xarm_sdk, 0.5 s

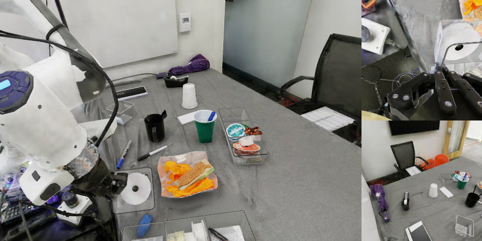R 214 -354 172, 20 19 -96, 90 -42 10, 3. Camera 242 -737 606, 33 76 -56, 90 -44 -6
arm.set_servo_cartesian([214.3, -353.9, 172.0, 174.2, -15.0, 66.2])
arm.set_gripper_position(25)

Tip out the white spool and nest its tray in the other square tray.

arm.set_servo_cartesian([216.5, -362.2, 151.9, 175.5, -29.7, 65.4])
arm.set_gripper_position(0)
